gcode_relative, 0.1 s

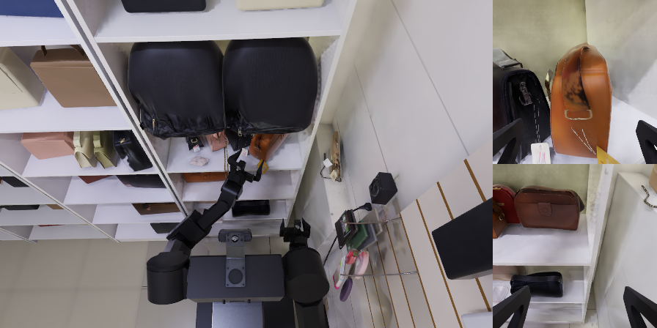R 291 -236 214, 94 0 -34, 1 -100 0, 84. L 483 -56 458, 87 -49 7, -48 -87 -9, 99. Camera -140 -46 1446, 51 1 -86, -2 -100 -2

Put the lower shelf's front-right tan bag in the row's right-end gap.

T1 G91 G1 X0.0 Y0.0 Z0.0 A0.0 B0.0 C0.0 S85.0
T2 G91 G1 X-3.3 Y3.4 Z0.5 A0.5 B1.3 C0.0 S100.0
